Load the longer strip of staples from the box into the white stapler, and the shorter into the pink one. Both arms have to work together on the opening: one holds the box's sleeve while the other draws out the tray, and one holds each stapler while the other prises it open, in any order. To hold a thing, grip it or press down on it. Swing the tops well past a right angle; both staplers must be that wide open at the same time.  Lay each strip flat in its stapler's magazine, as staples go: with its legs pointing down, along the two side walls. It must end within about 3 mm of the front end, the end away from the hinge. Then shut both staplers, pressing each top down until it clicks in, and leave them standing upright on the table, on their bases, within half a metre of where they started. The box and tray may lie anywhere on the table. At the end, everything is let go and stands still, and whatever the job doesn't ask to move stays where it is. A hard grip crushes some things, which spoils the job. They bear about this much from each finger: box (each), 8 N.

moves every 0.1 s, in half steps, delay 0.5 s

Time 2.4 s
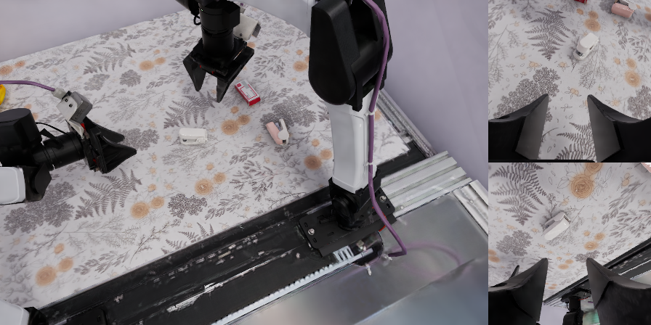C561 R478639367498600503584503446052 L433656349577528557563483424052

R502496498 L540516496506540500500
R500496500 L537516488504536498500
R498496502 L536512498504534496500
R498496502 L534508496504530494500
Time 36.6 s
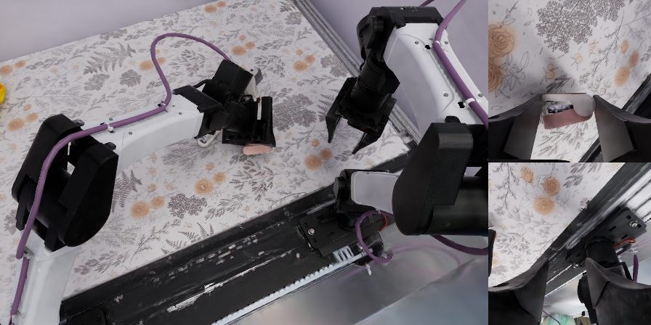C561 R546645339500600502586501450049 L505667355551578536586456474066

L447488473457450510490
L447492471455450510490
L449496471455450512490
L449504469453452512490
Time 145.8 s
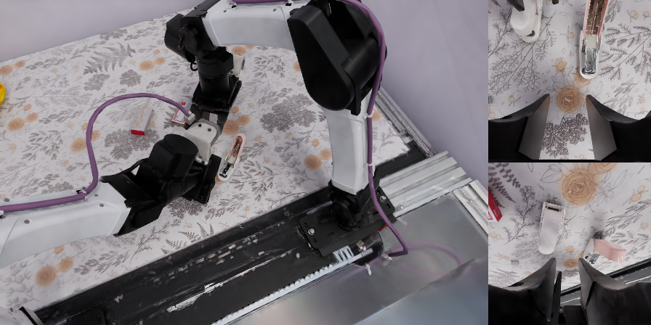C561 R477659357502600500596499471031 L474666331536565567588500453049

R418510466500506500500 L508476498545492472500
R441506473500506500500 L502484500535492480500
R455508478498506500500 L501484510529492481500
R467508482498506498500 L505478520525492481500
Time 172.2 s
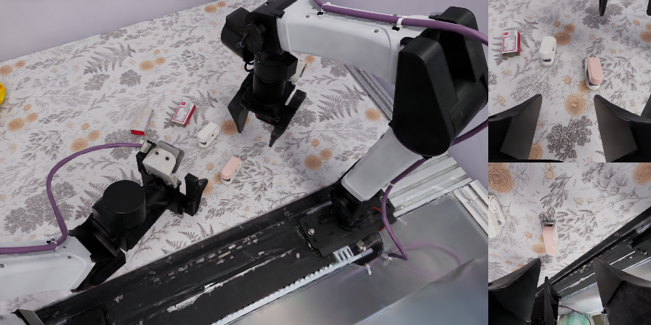C561 R503647346500600501587500452069 L468653328547526584587499451069

hold
hold
hold
hold
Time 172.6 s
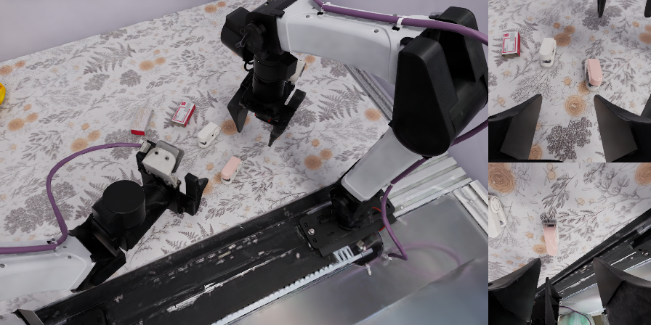C561 R502647346500600501587501452069 L468653329547525585587499451069

hold
hold
hold
hold
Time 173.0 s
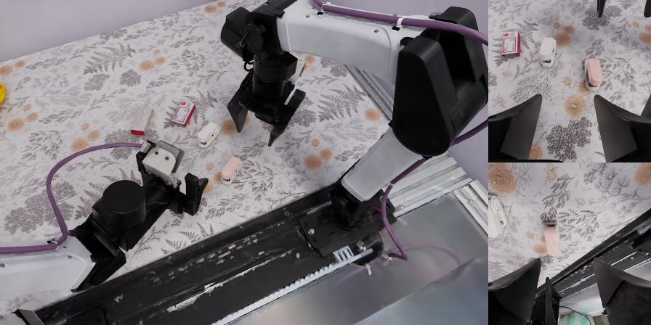C561 R502647346500600501587501452069 L468653329547525585587499451069

hold
hold
hold
hold
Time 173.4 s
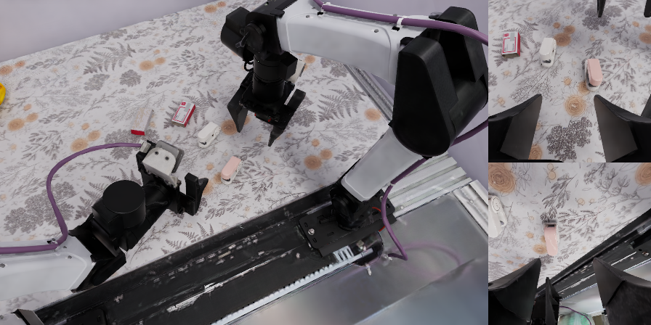C561 R502647346500600501587501452069 L468653329547525585587499451069

done
